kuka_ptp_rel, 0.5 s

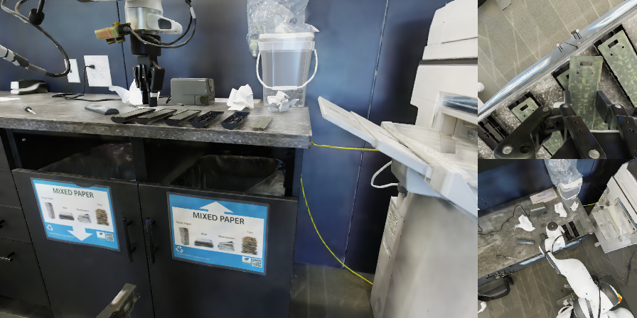R joints 25 40 -20 -84 16 120 36, 697 121 54, -4 3 -100, 59 81 0, 36. Camera 26 -262 149, 92 19 -33, 20 -98 1

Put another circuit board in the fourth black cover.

PTP_REL {A1 -8.77, A2 -0.64, A3 3.98, A4 -0.27, A5 -2.86, A6 0.47, A7 -18.02}
GRIP(0.3)
